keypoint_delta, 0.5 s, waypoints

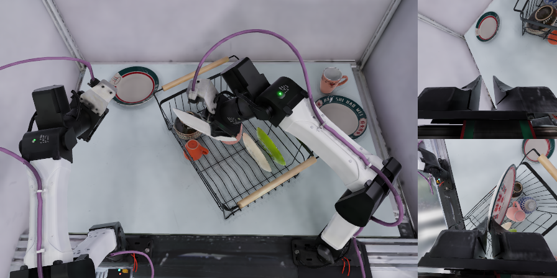R -3 674 422, -67 72 17, 23 -1 97, 5. L -332 670 461, 6 61 79, 78 46 -42, 28. Camera 958, -2 86 51, 100 2 0

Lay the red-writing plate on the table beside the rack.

R491505541468458513450436496 L550456452468534467531504500
